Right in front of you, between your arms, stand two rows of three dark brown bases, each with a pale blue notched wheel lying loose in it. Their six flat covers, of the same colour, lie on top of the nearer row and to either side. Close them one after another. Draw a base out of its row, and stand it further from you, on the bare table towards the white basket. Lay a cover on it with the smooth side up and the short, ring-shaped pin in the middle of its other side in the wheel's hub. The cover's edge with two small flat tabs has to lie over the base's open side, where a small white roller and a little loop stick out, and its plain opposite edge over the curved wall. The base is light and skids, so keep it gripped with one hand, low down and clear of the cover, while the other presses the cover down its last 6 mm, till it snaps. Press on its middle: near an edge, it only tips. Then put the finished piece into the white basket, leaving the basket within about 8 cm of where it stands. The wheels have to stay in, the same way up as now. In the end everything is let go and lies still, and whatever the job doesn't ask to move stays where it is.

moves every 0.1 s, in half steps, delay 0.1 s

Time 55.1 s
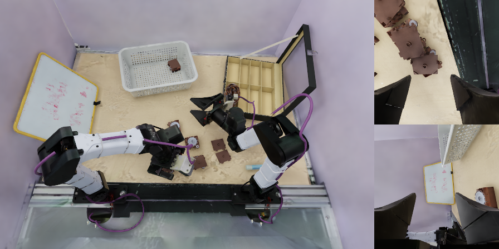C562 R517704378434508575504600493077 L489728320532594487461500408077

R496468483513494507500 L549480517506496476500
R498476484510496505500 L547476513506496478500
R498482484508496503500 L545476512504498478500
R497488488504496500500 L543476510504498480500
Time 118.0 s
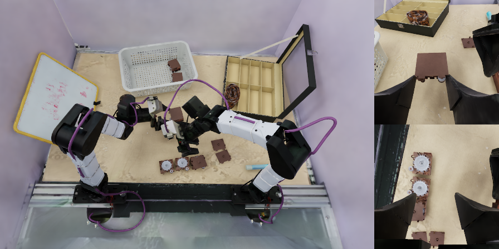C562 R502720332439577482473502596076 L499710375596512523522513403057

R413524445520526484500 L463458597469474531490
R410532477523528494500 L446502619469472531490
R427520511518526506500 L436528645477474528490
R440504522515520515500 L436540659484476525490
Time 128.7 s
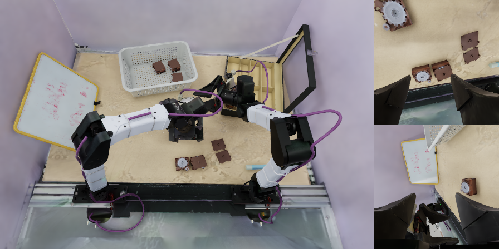C562 R521704384413526542524597491078 L519718339513594531599486502078

R472458479517468556500 L542534440508432519500
R484450474520476538500 L512526475509450509500
R493450471520482524500 L500514500508464503500
R497458470517486512500 L501492512508476497500
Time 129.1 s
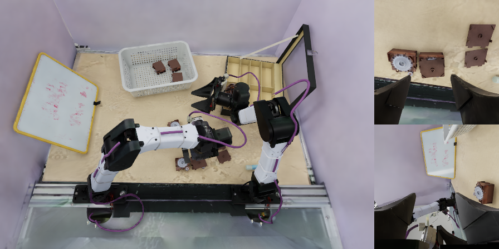C562 R518702385406505535503600494078 L525728330496594533597495525078

R497474472513488507500 L501484512506486497500
R498486476508490503500 L499484510506492497500
R498492478506490503500 L499484508504494498500
R498496480504492500500 L499484508504496498500
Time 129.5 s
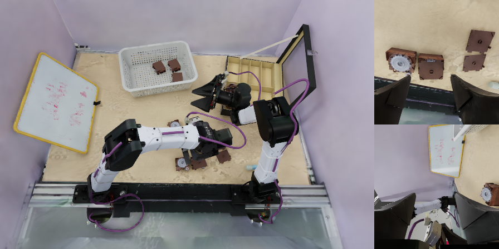C562 R517699383405501532500600499078 L526728330495594534595494530078

R499498486 L499484508
R499500492 L499484506
L500484504
L500486504
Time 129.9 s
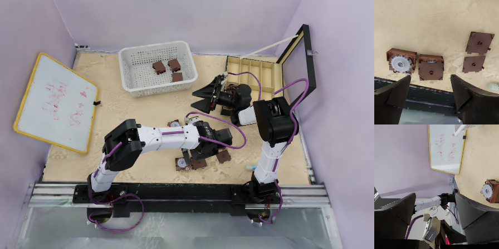C562 R517699382404500530500600499078 L525728331494594535595494531078

L504486502
L506486503
L506486503
L504490502
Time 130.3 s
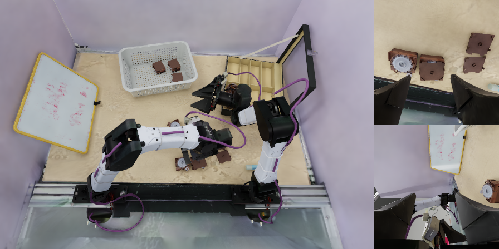C562 R517699382404500529500600499078 L525727331494593535595494531078

L502492500
L502492500
L502494500
L500494500
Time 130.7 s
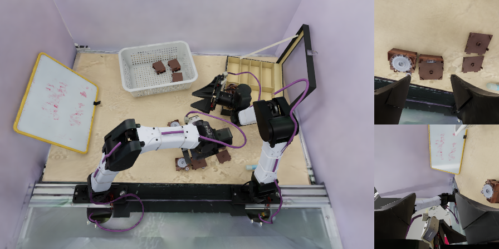C562 R517698381404500529500600500078 L525726331495593536595493531078

L500498500
hold
hold
hold
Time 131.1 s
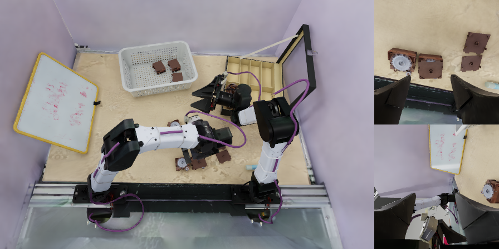C562 R517698381404500529500600501078 L525726331496593536595493531078

hold
L498508500502502502500
L498512502502502504500
L496524502501504508500
L496536502503506512500
L496546502501506514500
L494558499500508518500
L496558500500506518500
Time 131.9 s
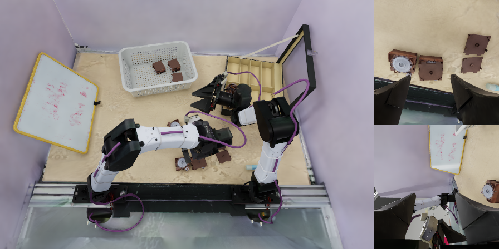C562 R517698381404500529500600500078 L525728332493593537595495531078

L498550498499506514500
L500534500499506510500
L502524500499506506500
L504522498499506506500
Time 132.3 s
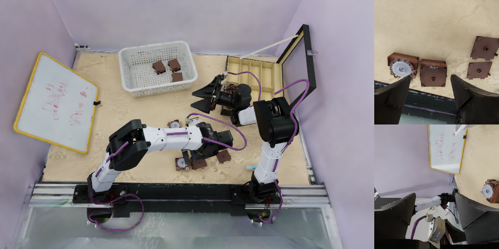C562 R517699381404500529500600500078 L524731332490593536595499530078

L504522498499506506500
L504522498499504506500
L502522498499504506500
L500522498499504506500
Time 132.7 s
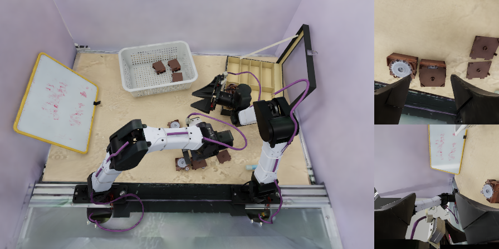C562 R517699381404500529500600500078 L525732332489593536596499529078

L498514498
L500506500
hold
hold
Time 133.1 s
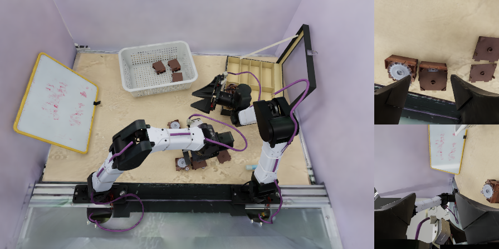C562 R517699381404500529500600500078 L525734332488592536596501528078

hold
hold
L498500500500500500460
L498500500500500500460
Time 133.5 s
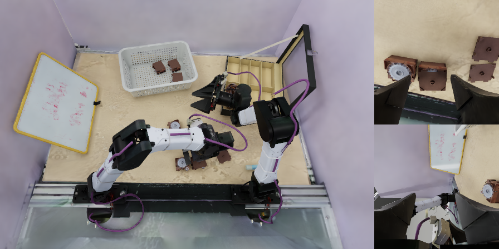C562 R517699381404500529500600500078 L525734332488592537596501528067

L498500500500500500460
L498500498500500500460
L496490498500500498460
L496480500502500496460
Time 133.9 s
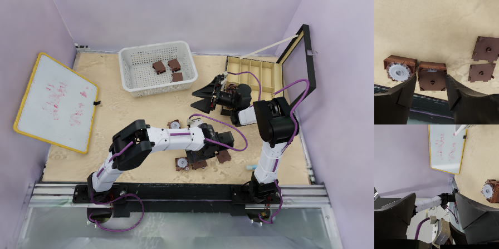C562 R517699381404500529500600500078 L525734332489592537596501528055

L496456502505498488490
L493432505508498479490
L486408523516496461490
L482394542523492446490
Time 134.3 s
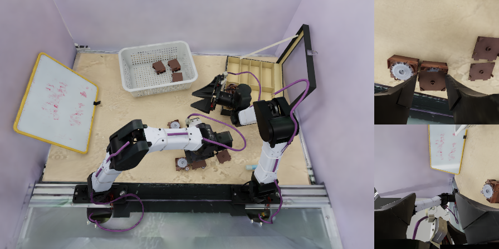C562 R517699381404500529500600500078 L523729332493592538596495528055

L478388566533488431490
L477388592538484419490
L479394609545482412490
L485394611547484408490
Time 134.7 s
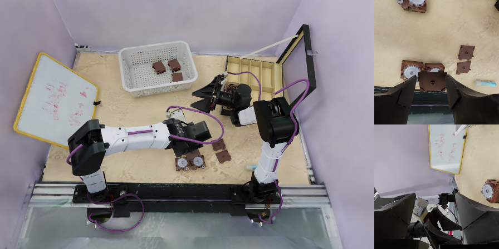C562 R517699381404500529500600500078 L514717339514586549589468532055

L493390612551486404490
L497382612552486403490
L500376608554488401490
L500368604554492397490
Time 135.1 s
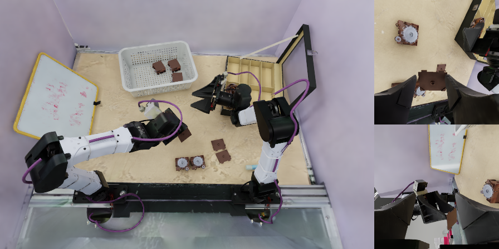C562 R517699381404500529500600500078 L504707357536560571562427530055

L498394600556496397490
L497418598558498397490
L509440589555500409490
L518450588553502413490
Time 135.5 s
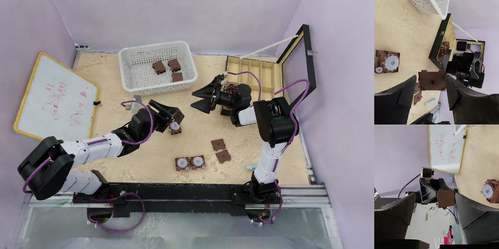C562 R517699381404500529500600500078 L500706372544534583533408520055

L523436575547504426490
L524418561542506438490
L521402534537508449490
L521388510534510459490
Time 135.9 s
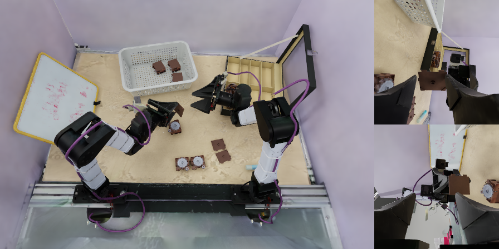C562 R517699381404500529500600500078 L500711382545518587515402513055

L520396502529512467490
L516420500520510476490
L516438500516510481490
L514446499514510483490
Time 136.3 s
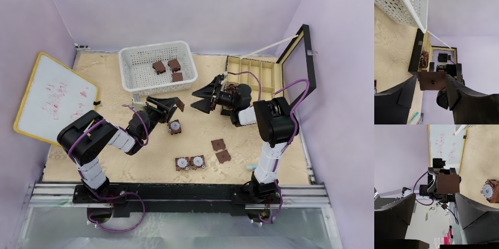C562 R517699381404500529500600500078 L501704382547508588508400505055

L512450499511508485490
L508462499509506489490
L504478498505504494490
L500488500
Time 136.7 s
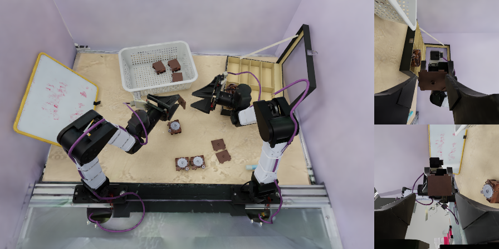C562 R517699381404500529500600500078 L503699382551501586501400501055

L498494500
L498496502
hold
hold
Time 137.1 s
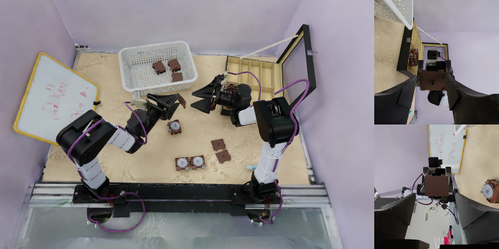C562 R517699381404500529500600500078 L503697382551500586500400500055

hold
L500504500
L500504500
L500504500
L500506500
L500506500
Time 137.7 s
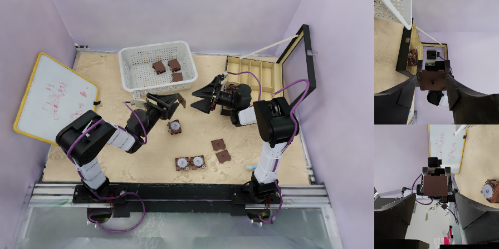C562 R517699381404500529500600500078 L503697382551500586500400500055

L500506500
L500504500
hold
hold
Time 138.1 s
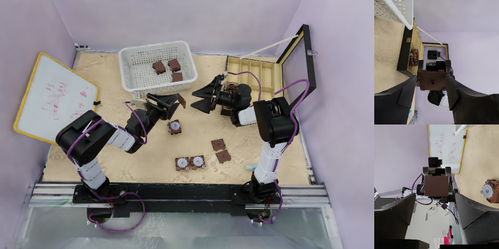C562 R517699381404500529500600500078 L503698382551501586501400500055

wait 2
R496500498500502498500
R490500495502504496500
R479500490505506492500
R469500485507510491500
R465502487505510490500
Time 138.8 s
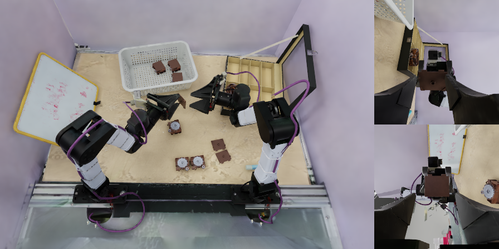C562 R514698380404502529502600502078 L503698382551501586501400500055

R465508491503512492500
R474512499501510494500
R482514502499510494500
R491510505500508496500
